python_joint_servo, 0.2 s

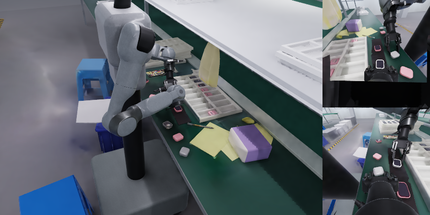R joints 93 -74 -165 116 -35 -12 -73, 191 38 13, -1 71 -70, 100 2 0, 52. L joints 51 -46 5 -94 4 1 70, 295 95 17, -17 -68 -71, -97 24 0, 42. Camera -251 -1084 878, 30 75 -59, 93 -37 0
right.servo_j([1.619, -1.286, -2.873, 2.019, -0.609, -0.216, -1.271])
right.gripper.move(0.052)
left.servo_j([0.890, -0.796, 0.095, -1.645, 0.077, 0.016, 1.229])
left.gripper.move(0.042)

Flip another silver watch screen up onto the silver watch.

right.servo_j([1.621, -1.288, -2.879, 2.021, -0.619, -0.225, -1.275])
right.gripper.move(0.025)
left.gripper.move(0.028)
